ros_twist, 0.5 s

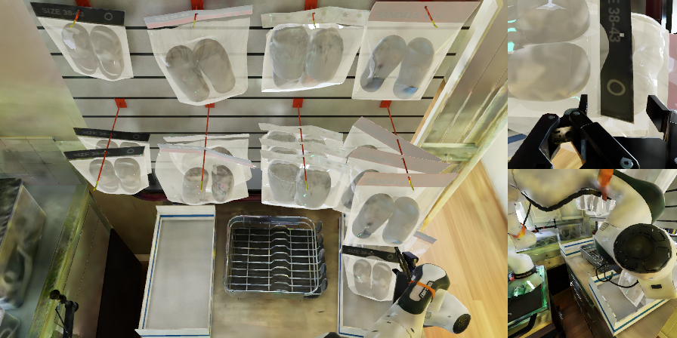R 552 -508 184, 78 23 -58, 60 -3 80, 64. Camera -16 2 1504, 59 2 -80, 3 -100 0

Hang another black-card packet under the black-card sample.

twist: {linear: {x: 0.020, y: 0.005, z: -0.014}, angular: {x: 0.00, y: 0.01, z: 0.01}}
gripper: {position: 0.064}
